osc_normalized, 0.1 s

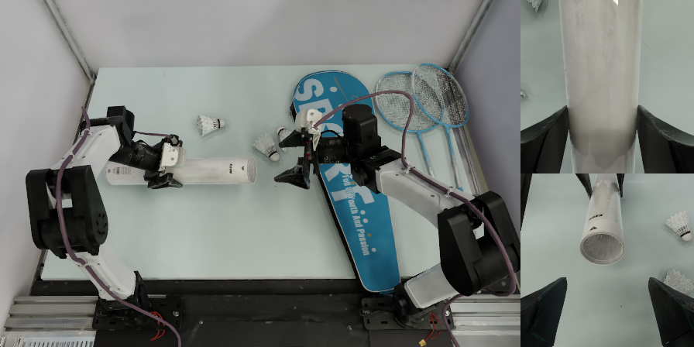R 298 -26 191, 13 97 -22, 99 -12 4, 85. L 326 224 100, 9 -77 -63, -97 7 -23, 63. Camera -183 3 947, 51 2 -86, 0 -100 -2

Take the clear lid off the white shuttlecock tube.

[-0.010, 0.004, -0.018, 0.004, 0.004, 0.001, -0.96, -0.003, -0.003, 0.006, -0.006, 0.000, 0.001, -0.11]
